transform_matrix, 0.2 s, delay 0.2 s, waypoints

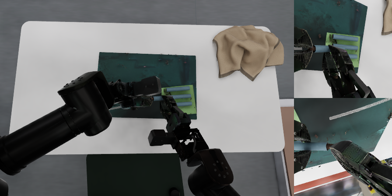R 428 -153 85, 78 21 -59, 63 -29 72, 17. L 429 -94 116, 3 -51 -86, -100 -5 0, 5. Camera 308 -34 850, 17 -7 -98, -10 -99 5
right matrix: 0.022 0.629 0.777 0.428 0.933 -0.292 0.210 -0.153 0.358 0.721 -0.594 0.085; gripper: 0.017
left matrix: 0.043 -0.999 0.028 0.429 -0.858 -0.052 -0.511 -0.094 0.511 -0.002 -0.859 0.116; gripper: 0.005

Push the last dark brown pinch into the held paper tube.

right matrix: 0.024 0.629 0.777 0.429 0.934 -0.292 0.208 -0.152 0.357 0.721 -0.594 0.085; gripper: 0.011
left matrix: 0.041 -0.999 0.029 0.429 -0.860 -0.050 -0.508 -0.100 0.509 -0.004 -0.861 0.112; gripper: 0.001
